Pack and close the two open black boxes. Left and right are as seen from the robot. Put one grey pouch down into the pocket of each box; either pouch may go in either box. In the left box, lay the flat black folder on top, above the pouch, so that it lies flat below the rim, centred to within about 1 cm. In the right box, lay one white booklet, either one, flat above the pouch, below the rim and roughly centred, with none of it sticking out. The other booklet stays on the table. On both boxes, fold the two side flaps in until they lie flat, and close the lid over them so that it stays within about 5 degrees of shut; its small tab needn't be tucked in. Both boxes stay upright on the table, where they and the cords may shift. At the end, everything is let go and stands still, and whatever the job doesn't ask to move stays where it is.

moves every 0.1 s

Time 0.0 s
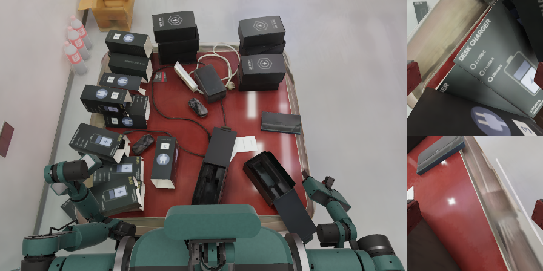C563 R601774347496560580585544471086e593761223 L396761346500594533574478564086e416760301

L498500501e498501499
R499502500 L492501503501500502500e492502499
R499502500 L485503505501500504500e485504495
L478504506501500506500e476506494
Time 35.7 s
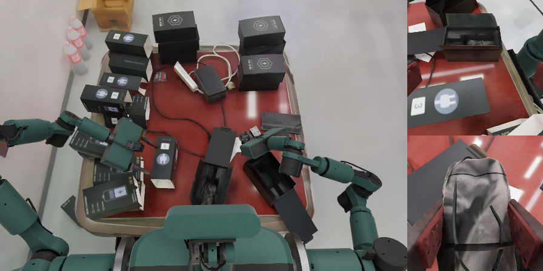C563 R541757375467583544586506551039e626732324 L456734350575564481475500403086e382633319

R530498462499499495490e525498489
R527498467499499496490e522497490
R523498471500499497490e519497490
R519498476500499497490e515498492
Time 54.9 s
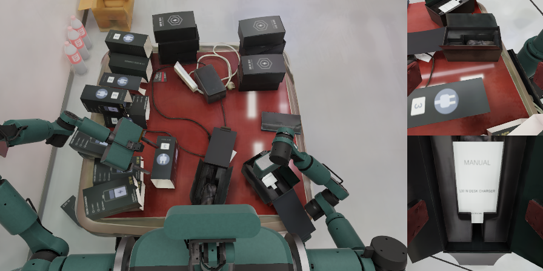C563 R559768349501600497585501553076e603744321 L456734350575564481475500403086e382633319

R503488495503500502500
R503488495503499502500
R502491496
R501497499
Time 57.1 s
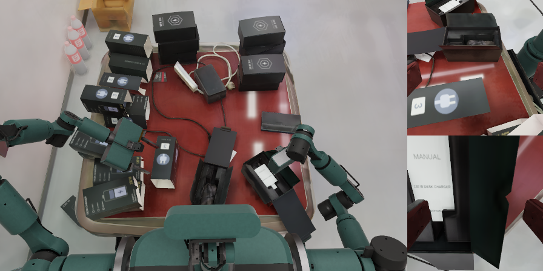C563 R571769355499600501584501554071e615744319 L456734350575564481475500403086e382633319

R498508498e505500498
R496511497e505501497
R496510497
R493502496
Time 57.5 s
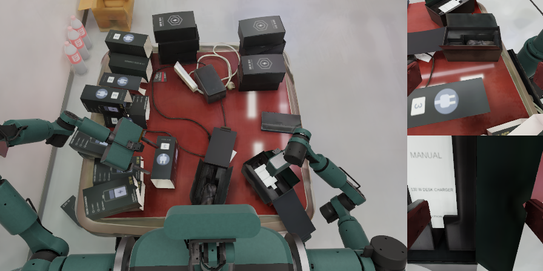C563 R570773354499600501584501554071e616745318 L456734350575564481475500403086e382633319

R491495495
R490493494
R489494493500499500493
R489496493500499500493
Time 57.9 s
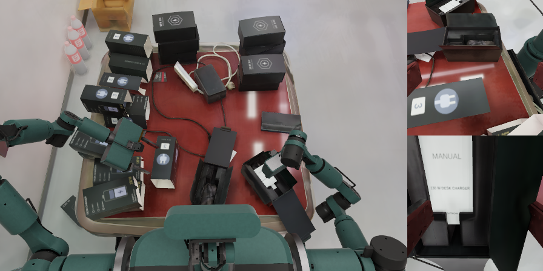C563 R565771351499600501584500554066e613745319 L456734350575564481475500403086e382633319

R489497493
R493498496
R494503497500500500477
R492507495500500500478
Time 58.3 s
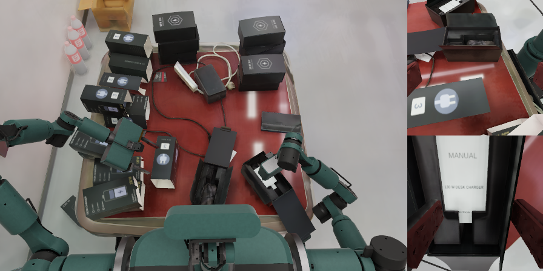C563 R562771349499600501584500554049e610746319 L456734350575564481475500403086e382633319

R491508494499500500491
R495510497500500500491
R498513499500500500492
R498514499
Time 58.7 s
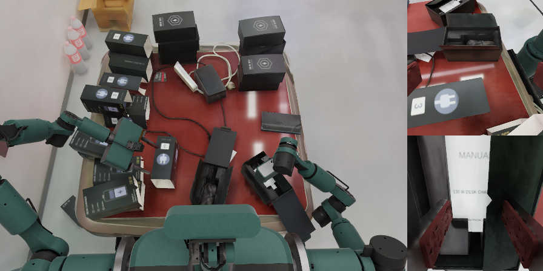C563 R560775348499600500584501554038e609747317 L456734350575564481475500403086e382633319

R499509499
R499497499500500500509
R497489498500500500509
R496488498
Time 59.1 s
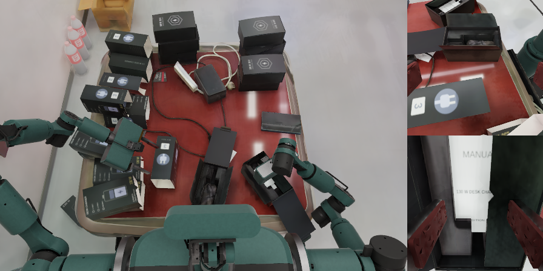C563 R559775347499600500584500554046e609748317 L456734350575564481475500403086e382633319

R496487498
R496487497e488499503
R496487498e487499503
R495487498
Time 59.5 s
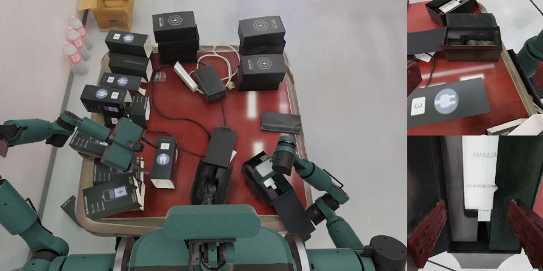C563 R557769346499600500584501554046e604747318 L456734350575564481475500403086e382633319

R497490498
R493494496500500500510
R489497494500500500510
R488497493
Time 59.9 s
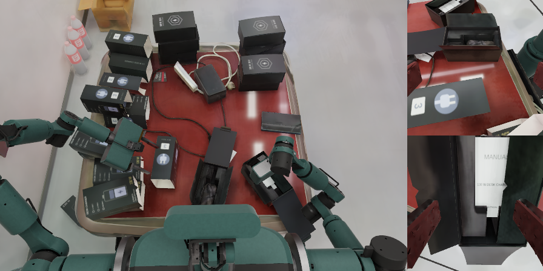C563 R554766344499600500584501554056e600746320 L456734350575564481475500403086e382633319

R493498495
R493499495500500500509
R489499494500500500509
R488499493
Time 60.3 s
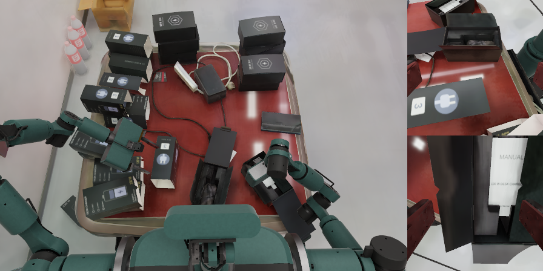C563 R550765342499600500584501554065e597746319 L456734350575564481475500403086e382633319

R492500495
R495506497
R496511497e506502497
R496511497e506502497
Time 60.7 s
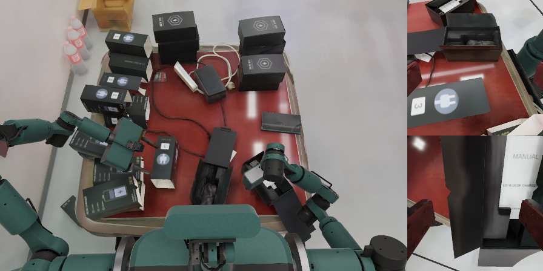C563 R548768340499600500584501554065e596747318 L456734350575564481475500403086e382633319

R498512499
R500514500
R501514500
R500509500
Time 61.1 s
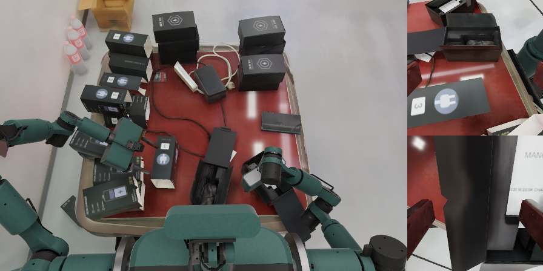C563 R547773340499600500584501554065e599748317 L456734350575564481475500403086e382633319

R505504503
R510503506
R509503505
R507496504
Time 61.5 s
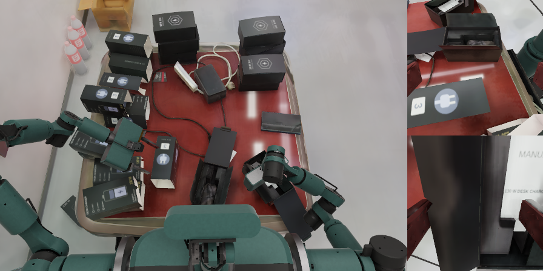C563 R550774342499600500584501554065e601748316 L456734350575564481475500403086e382633319

R506490504
R506488504
R504492503
R506497504
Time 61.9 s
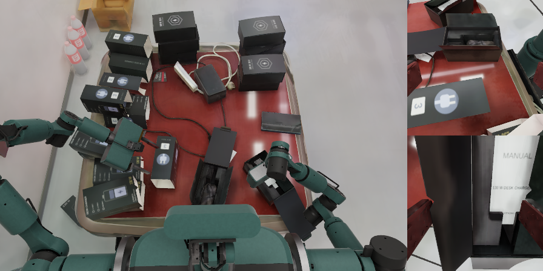C563 R552771343499600500584501554065e602747318 L456734350575564481475500403086e382633319

R510498506
R512498507
R508499505
R507503504500500500478
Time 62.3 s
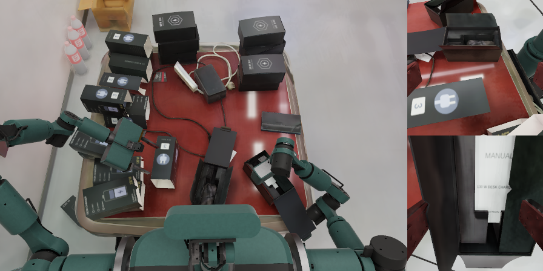C563 R556770346499600500584501554065e604746319 L456734350575564481475500403086e382633319

R509507505500500500478
R509507506500500500491
R505510503500500500491e503506493
R503513501500501500491e501508491
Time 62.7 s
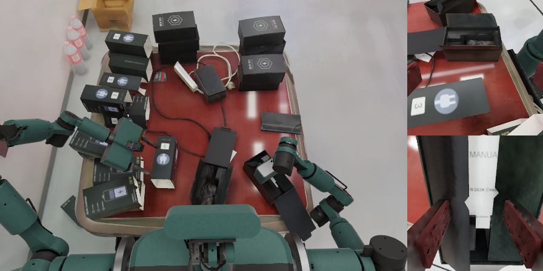C563 R559774348499600500584501554039e608748317 L456734350575564481475500403086e382633319

R502514501
R501509500
R500497500500500500524
R500489500500500500525
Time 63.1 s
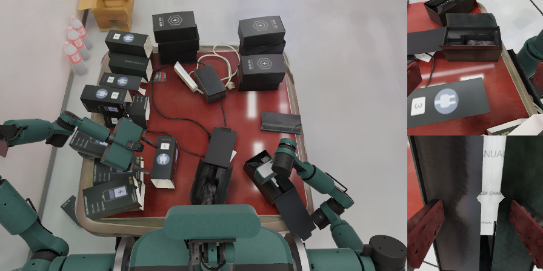C563 R560776348499600500584501554055e608749316 L456734350575564481475500403086e382633319

R500487500500499500511
R500486500
R500491500
R500491500500500500525
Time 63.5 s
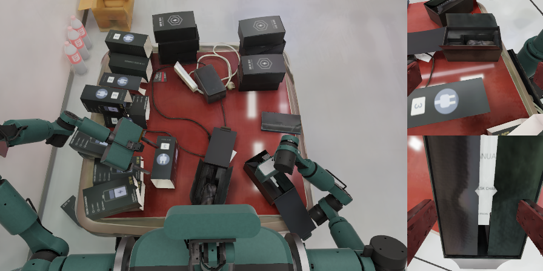C563 R560771348499600500584501554068e606747318 L456734350575564481475500403086e382633319

R500488500500501500525
R499486500500500500511
R500486500
R500491500
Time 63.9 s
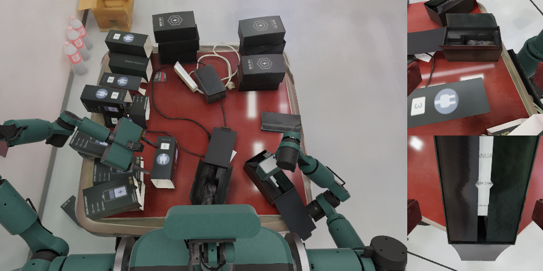C563 R560765348499600500584501554086e605745320 L456734350575564481475500403086e382633319

R500497500
R500500500
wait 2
R500501500500501500500e501500500
R502504498498504501500e503502498
